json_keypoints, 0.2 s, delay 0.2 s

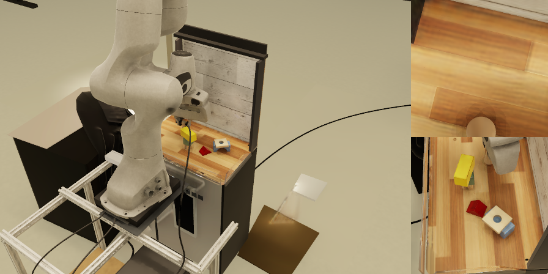R 313 86 61, 0 2 -100, 24 -97 -1, 19. Camera -634 -641 874, 67 45 -59, 55 -83 0
{"arm": {"points": [312.6, 83.8, 180.8, 308.0, 104.5, 61.1, 317.4, 66.9, 60.5]}}

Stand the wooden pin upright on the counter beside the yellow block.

{"arm": {"points": [315.5, 87.3, 173.0, 311.0, 106.7, 53.2, 320.6, 70.4, 52.8]}}
